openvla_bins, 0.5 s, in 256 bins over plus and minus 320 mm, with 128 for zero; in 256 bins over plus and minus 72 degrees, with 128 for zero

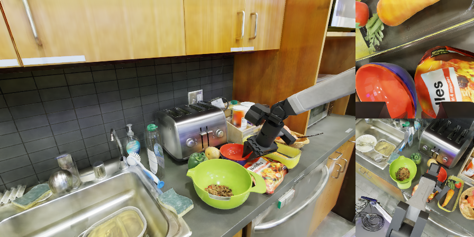R 276 161 696, -6 74 67, 32 65 -69, 22. Camera 469, -7 -94 -34

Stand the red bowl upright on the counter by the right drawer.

127 124 127 128 128 128 0
